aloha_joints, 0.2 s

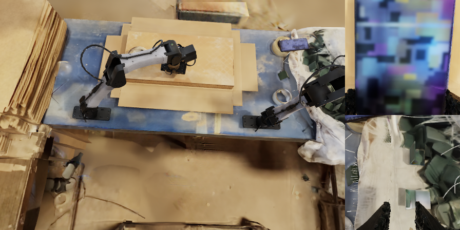R joints -67 95 84 -62 -34 -61, 229 -753 168, 62 -1 -79, -2 -100 -1, 26. L joints -66 137 131 -76 -17 -58, 250 30 76, 32 1 -95, -11 -99 -5, 80. Camera -285 22 996, 29 0 -96, 5 -100 1
[-1.153, 2.392, 2.284, -1.329, -0.300, -1.014, 0.85, -1.175, 1.657, 1.463, -1.074, -0.598, -1.067, 0.27]

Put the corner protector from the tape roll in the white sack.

[-1.154, 2.394, 2.239, -1.257, -0.269, -0.991, 0.41, -1.177, 1.664, 1.464, -1.073, -0.600, -1.074, 0.28]
